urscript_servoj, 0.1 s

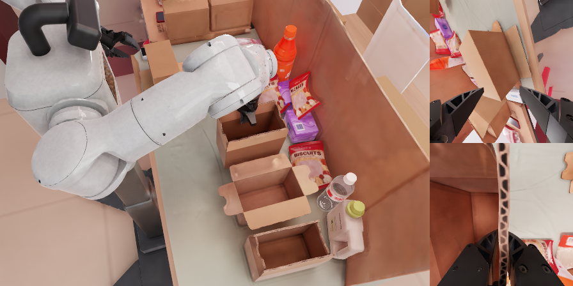R joints 23 -94 -54 -79 21 -29 41, 419 27 185, -4 3 -100, 0 100 3, 5. L joints 26 55 40 -120 53 -9 17, 97 483 169, 67 2 -74, -70 35 -62, 83. Camera 159 -496 993, 15 49 -86, 96 -28 0
servoj([0.3946, -1.6375, -0.9371, -1.3718, 0.3609, -0.5030, 0.7237]) # right
rq_move(241) # right
servoj([0.4475, 0.9635, 0.6978, -2.0959, 0.9287, -0.1512, 0.3034]) # left
rq_move(21) # left

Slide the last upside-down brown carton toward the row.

servoj([0.3667, -1.6371, -0.9453, -1.3618, 0.3419, -0.4990, 0.6981]) # right
rq_move(255) # right
servoj([0.4262, 0.9614, 0.7177, -2.0856, 0.8506, -0.1763, 0.2936]) # left
